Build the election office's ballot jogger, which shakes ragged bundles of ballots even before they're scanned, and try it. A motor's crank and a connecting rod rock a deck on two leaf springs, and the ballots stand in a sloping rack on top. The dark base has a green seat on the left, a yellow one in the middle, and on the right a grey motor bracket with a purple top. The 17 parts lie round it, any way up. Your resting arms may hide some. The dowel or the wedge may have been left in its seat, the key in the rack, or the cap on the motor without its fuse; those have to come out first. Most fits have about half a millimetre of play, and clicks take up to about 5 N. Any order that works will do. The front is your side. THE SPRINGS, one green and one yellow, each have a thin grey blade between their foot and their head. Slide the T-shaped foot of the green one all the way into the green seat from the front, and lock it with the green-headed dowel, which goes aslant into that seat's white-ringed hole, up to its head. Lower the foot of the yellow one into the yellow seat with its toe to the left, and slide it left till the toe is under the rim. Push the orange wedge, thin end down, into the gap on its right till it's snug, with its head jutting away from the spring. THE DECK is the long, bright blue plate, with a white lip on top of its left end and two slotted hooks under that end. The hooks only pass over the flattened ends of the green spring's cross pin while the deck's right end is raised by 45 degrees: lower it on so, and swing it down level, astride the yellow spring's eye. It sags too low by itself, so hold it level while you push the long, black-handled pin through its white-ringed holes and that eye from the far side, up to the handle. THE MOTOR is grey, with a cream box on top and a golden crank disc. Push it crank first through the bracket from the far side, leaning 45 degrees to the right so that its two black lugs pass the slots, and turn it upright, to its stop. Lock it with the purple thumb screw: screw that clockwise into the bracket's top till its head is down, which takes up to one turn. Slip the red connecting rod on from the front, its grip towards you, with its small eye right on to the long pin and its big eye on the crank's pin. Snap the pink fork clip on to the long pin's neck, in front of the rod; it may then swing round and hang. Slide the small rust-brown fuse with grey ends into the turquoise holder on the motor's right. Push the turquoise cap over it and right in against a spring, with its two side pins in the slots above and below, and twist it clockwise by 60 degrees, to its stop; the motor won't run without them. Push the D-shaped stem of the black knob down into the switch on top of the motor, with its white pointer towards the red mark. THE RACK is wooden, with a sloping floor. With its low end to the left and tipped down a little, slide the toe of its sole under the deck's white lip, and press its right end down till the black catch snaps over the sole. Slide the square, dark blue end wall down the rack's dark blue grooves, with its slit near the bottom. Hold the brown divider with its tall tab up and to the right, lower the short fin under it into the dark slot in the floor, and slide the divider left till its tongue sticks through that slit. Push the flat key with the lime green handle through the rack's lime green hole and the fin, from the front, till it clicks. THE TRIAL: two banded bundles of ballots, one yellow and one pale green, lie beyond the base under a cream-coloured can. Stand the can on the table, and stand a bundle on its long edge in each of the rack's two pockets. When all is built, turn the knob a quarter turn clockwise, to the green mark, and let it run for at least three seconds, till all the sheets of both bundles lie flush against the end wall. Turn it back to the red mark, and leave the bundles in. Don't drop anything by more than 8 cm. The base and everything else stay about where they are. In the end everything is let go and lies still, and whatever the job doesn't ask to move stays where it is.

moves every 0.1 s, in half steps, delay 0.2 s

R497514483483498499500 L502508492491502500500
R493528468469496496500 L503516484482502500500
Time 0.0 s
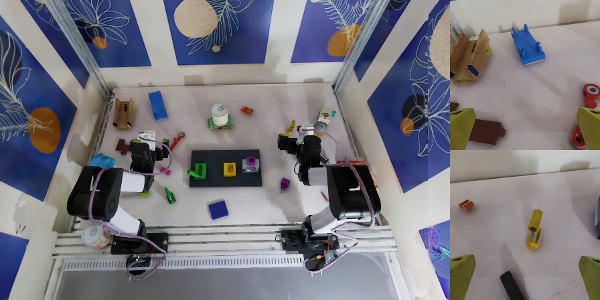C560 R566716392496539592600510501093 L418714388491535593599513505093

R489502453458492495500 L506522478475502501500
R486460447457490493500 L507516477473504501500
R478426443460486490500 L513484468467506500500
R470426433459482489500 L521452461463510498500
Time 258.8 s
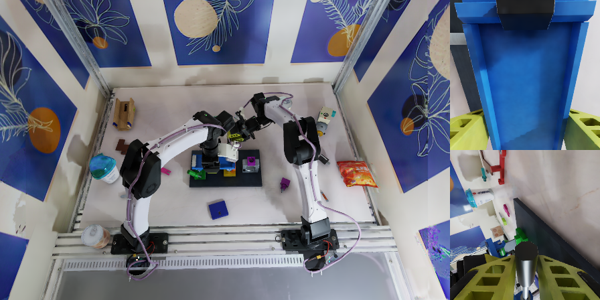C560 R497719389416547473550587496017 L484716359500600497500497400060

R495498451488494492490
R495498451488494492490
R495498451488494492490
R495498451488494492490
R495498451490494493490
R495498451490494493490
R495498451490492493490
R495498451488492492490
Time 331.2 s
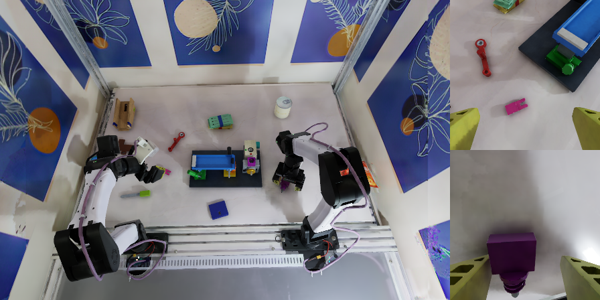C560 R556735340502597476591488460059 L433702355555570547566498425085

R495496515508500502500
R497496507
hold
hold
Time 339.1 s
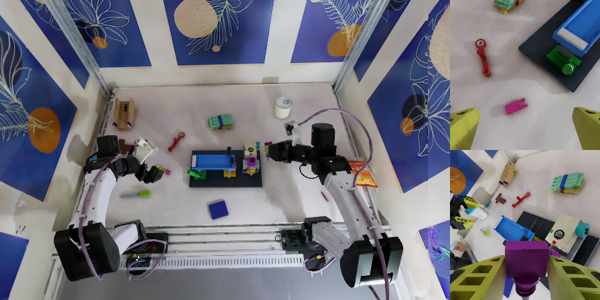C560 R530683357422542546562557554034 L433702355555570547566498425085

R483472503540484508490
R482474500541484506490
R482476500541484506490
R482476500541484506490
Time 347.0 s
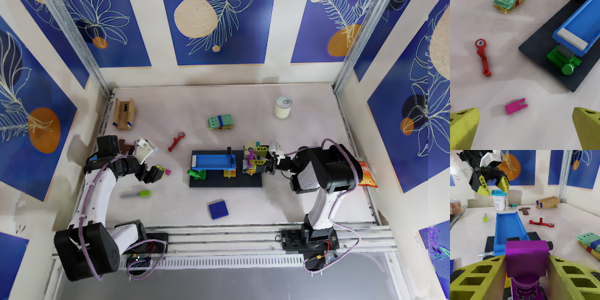C560 R517704360403500524524499597034 L433702355555570547566498425085

R500510500
R500512500
R500510500
R500510500
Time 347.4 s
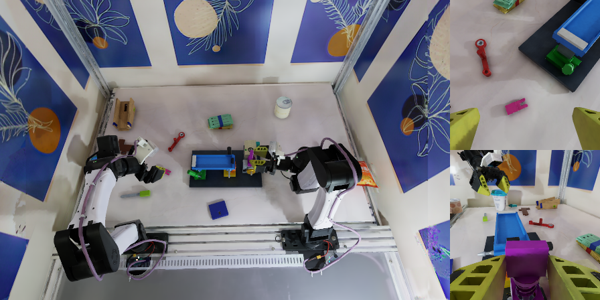C560 R517704360403499524524498597034 L433702355555570547566498425085

R500510500493500501490
R500510500493500501490
R500510500493502501490
R500510500495500502490
R500510500495500502490
R502510501495502502490
R500510500495500502490
R500510500495500502490
R500510500495500502490
R500510500495500502490
R500510500495500502490
R500510500494500499490
R500510500492500498490
R500506500492500498490
R499504502491500500490
R499500502489500499490
R499494502491500500490
R499490502491500500490
R501484503492500498490
R501480503494500499490
R501478503
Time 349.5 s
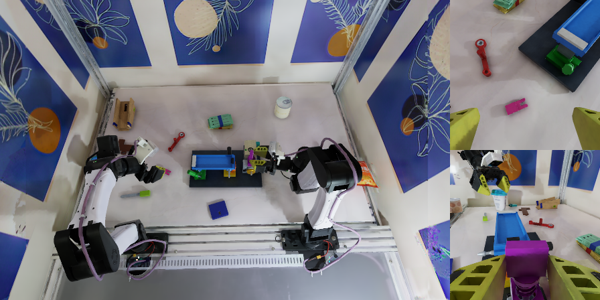C560 R517704360403500524524498597034 L433702355555570547566498425085

R500474500
R500470500505498503490
R500466500508498502490
R500466500510498502490
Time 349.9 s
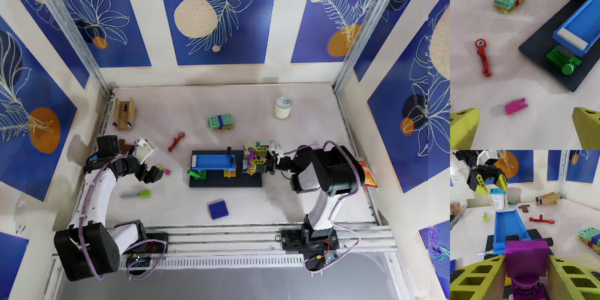C560 R517705360403502525525503597034 L433702355555570547566498425085

R500466500510498502490
R500468500510498502490
R500468500510498502490
R500468500510498502490
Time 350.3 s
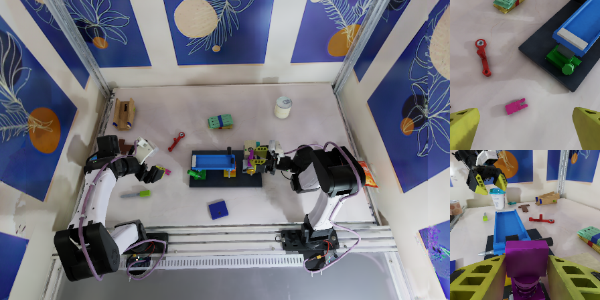C560 R517705360403502525525504597034 L433702355555570547566498425085

R500470500510498502490
R499480502506498501490
R499490502
R499496502
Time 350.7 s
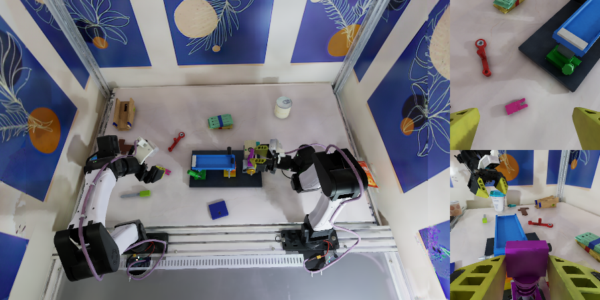C560 R517702360403501525525500597034 L433702355555570547566498425085

hold
hold
hold
hold
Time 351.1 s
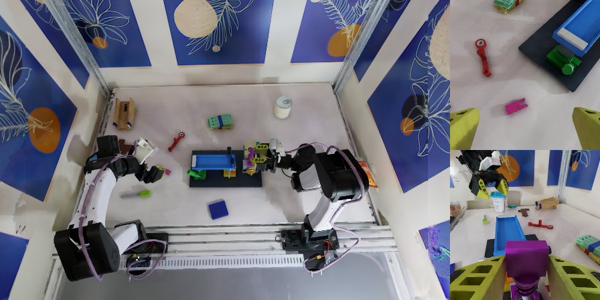C560 R517701360403500525525500597034 L433702355555570547566498425085

hold
R501502498502500501490
R501506498
R502510496
R502510496
R500510496
R500508496
R500508496
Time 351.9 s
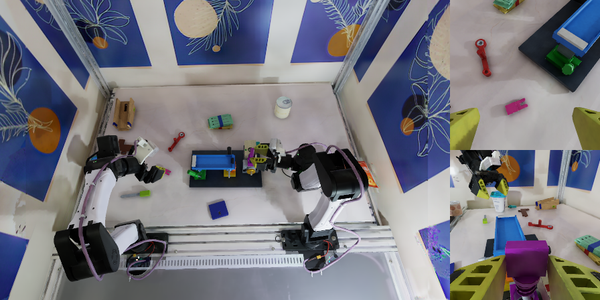C560 R517701360403500525525499597034 L433702355555570547566498425085

R500508496
R500508496
R500508496
R500506496
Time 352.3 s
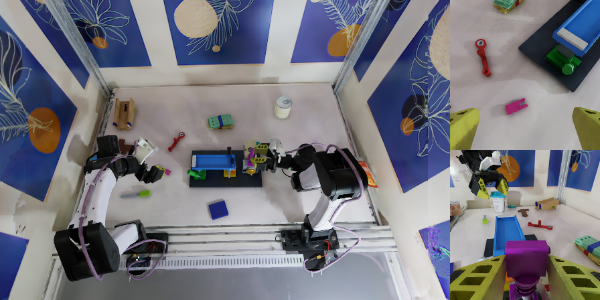C560 R517701361403500525525498597034 L433702355555570547566498425085

R500504496
R500504496
R500504496
R499504497
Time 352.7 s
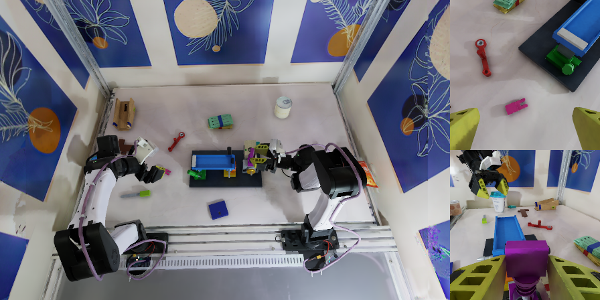C560 R517701360403499525525498597034 L433702355555570547566498425085

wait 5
R498502499
R496502498
R496504498
R496504498
R496504498
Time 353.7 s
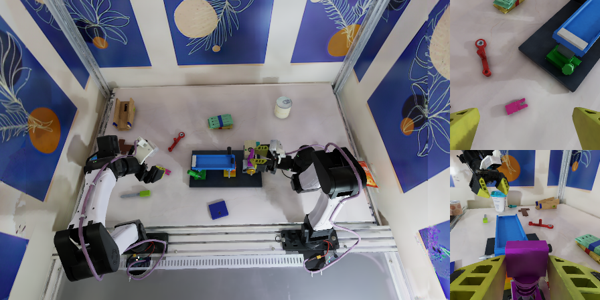C560 R518702360403500525525499597034 L433702355555570547566498425085

R496502500
R496500500
R496500500
R496500500
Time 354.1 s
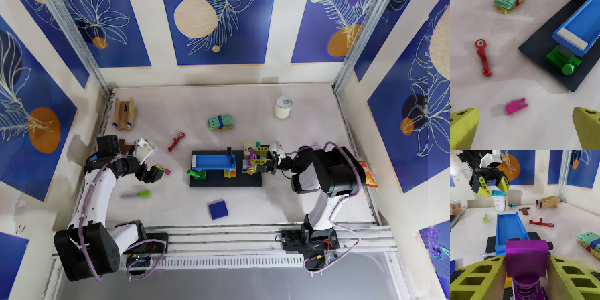C560 R518703360403500525525500597034 L433702355555570547566498425085

R496502500
hold
R496500500
R496500500
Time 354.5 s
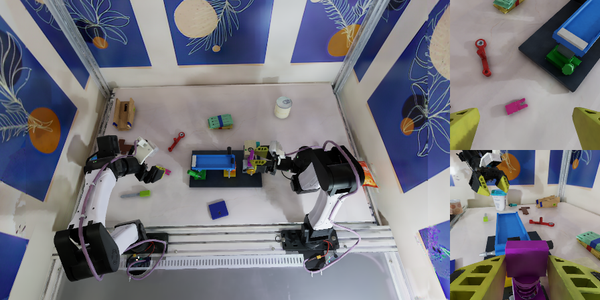C560 R518704360403500525525500597034 L433702355555570547566498425085

R496502498
R496504498
R498504499
R498506499
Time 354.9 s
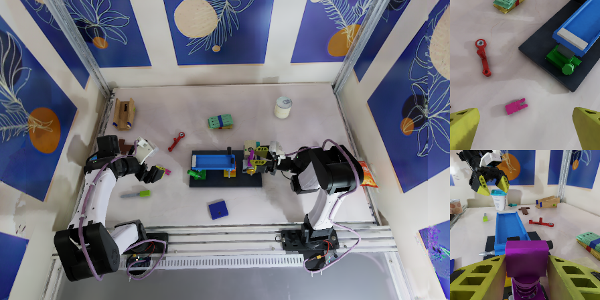C560 R518704360403500525525499597034 L433702355555570547566498425085

R496508498
R498510499
R498510499496498498490
R496510498
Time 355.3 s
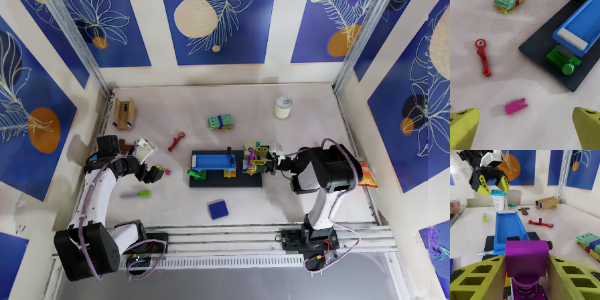C560 R518704360403499525525498597034 L433702355555570547566498425085

R498508499
R497508501
R497508501
R497508501
R497506501
R498506499
R498506499
R498506499
R498504499
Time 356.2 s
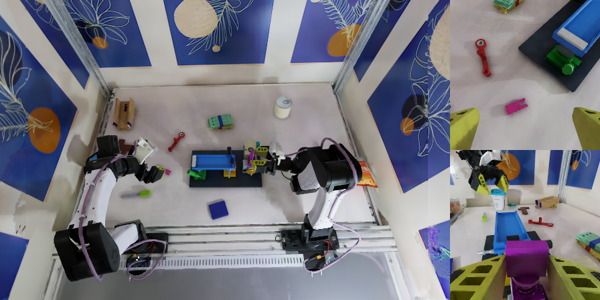C560 R518705360403500525525498597034 L433702355555570547566498425085

hold
hold
R498496499
R498496499
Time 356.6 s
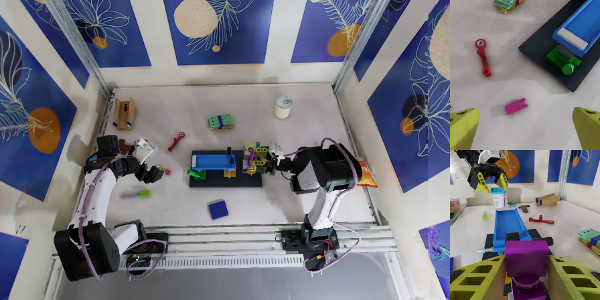C560 R517706360403501525525500597034 L433702355555570547566498425085

R498496499
R498496499
R498502499498500499515
R498508499495500497515
R498520499487500494514
R500526500485500490500
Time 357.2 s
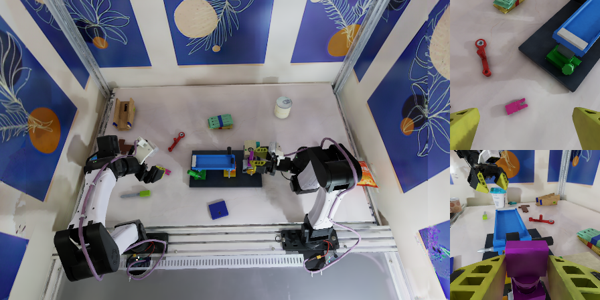C560 R517706360403501525525501597040 L433702355555570547566498425085

R503524499477500483500
R503528495466500473500
R504502491469500468500
R504478486475500464500
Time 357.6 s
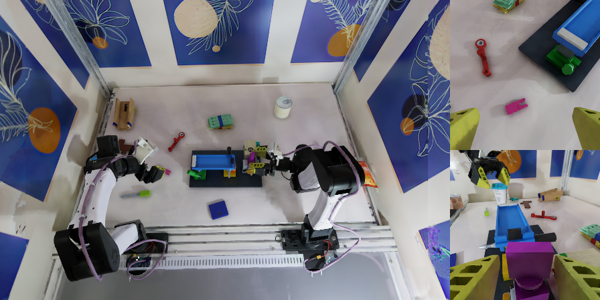C560 R517707360403506523523503597047 L433702355555570547566498425085

R504444500498502472500
R502424510513504482500
R505454509510504487500
R504480506506506492500
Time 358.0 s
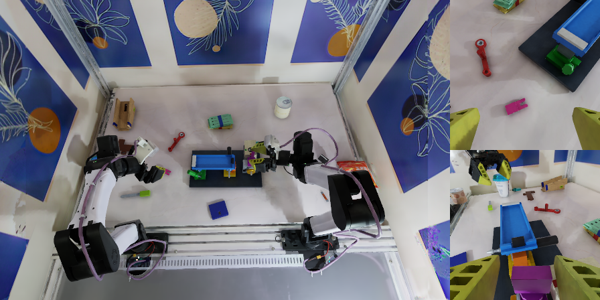C560 R516699359404519520522505598047 L433702355555570547566498425085

R504494506503506495500
R503490508506506496500
R505486509510504498500
R505484509510504498500
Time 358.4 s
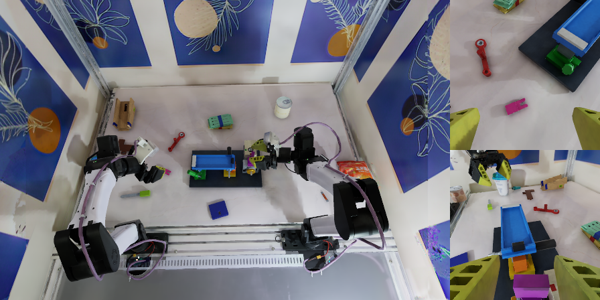C560 R516697359405522520522505597047 L433702355555570547566498425085

R503482508510504498500
R503482508509504500500
R501488507506502501500
R502492505
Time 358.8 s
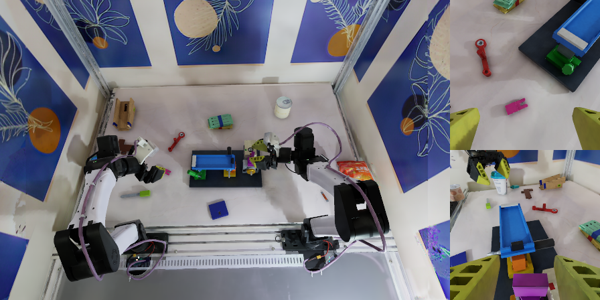C560 R517697359405523522523503597047 L433702355555570547566498425085

R500494504
R500496504
hold
hold
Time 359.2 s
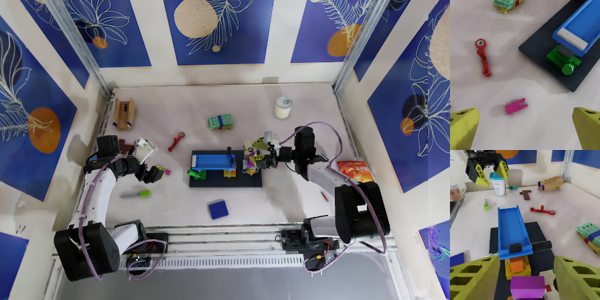C560 R517696360405523523524501597047 L433702355555570547566498425085

hold
R504514500491504491522
R506528496479510483522
R507530494474512476511
R509530486473510474500
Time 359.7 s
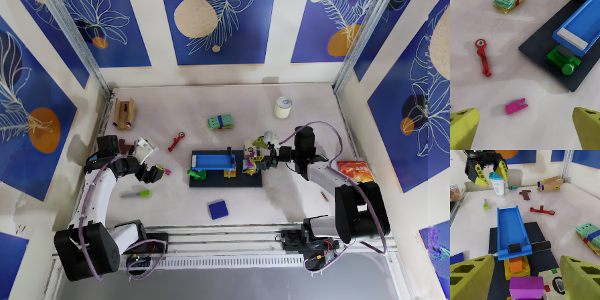C560 R517696360406524524525501597063 L433702355555570547566498425085

R507528481473508474500
R509528477473508474500
R508526475471508464500
R510518474468508456500
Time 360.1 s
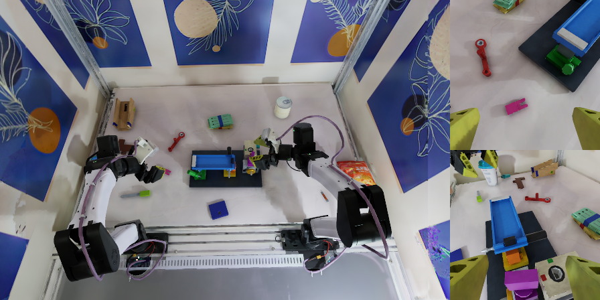C560 R518697362410535527531507595069 L433702355555570547566498425085

R512510475470506450500
R516512472470506446500
R520522467468504442500
R523530466467502440500
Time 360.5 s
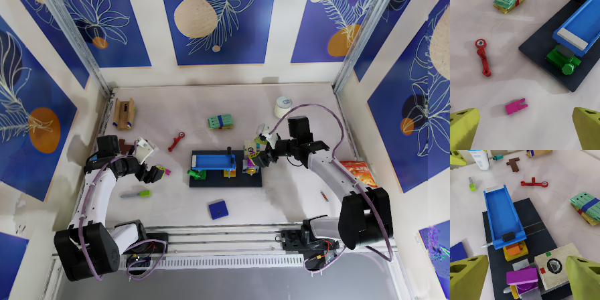C560 R518694362419552527536508593069 L433702355555570547566498425085

R524536467466500437500
R528540465466498437500
R529536463468494436500
R532530464471494435500
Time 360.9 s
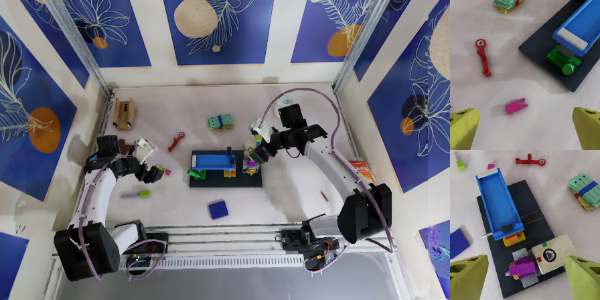C560 R518691362434572524539505592069 L433702355555570547566498425085

R532528466471490435500
R532526464474488434500
R535524464474486434500
R538524463475486433500
